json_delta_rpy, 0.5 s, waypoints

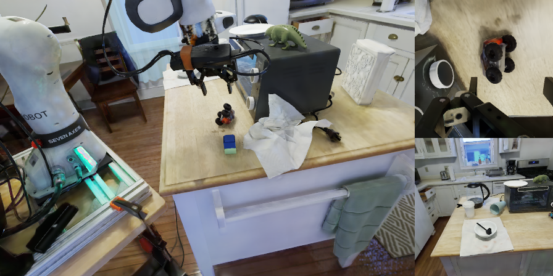R 387 -237 118, 24 4 -97, -50 86 -9, 75. Camera -27 -644 392, 51 61 -61, 69 -71 -12

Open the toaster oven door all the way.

{"arm": {"position": {"x": -4.3, "y": -6.3, "z": -28.7}, "rotation": {"roll": 2.6, "pitch": 0.4, "yaw": 1.3}, "grip": 0.86}}
